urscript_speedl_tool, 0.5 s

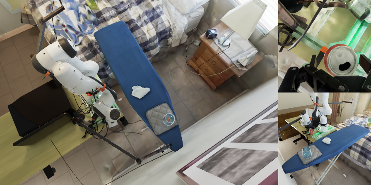R -270 1250 212, -37 91 16, 40 0 91, 87. Camera 1271, 0 95 30, 100 0 0

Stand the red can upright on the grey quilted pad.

speedl(in_tool([0.001, 0.001, 0.000, 0.00, 0.00, 0.00]), a=5)
rq_move(1)
